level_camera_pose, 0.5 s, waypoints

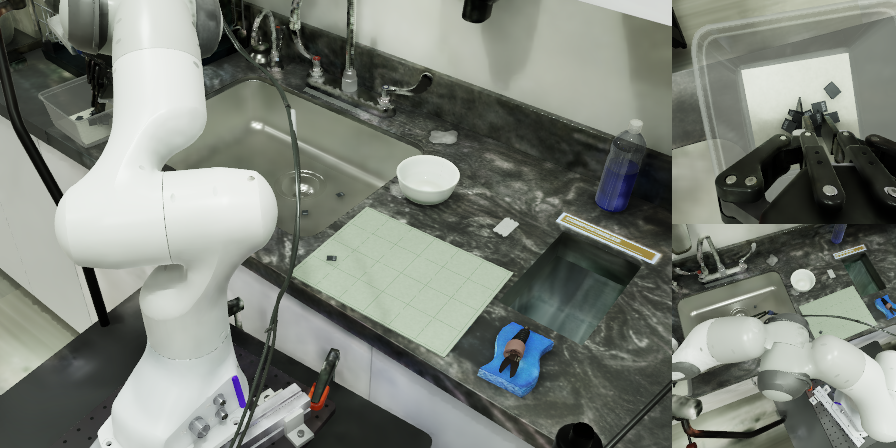R -506 785 1368, -27 96 -12, -56 -5 83, 17. Camera 830, 1 63 78, 100 -1 0
R374696592473596488444495583017

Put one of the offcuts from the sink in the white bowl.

R381684593473595488444495583018
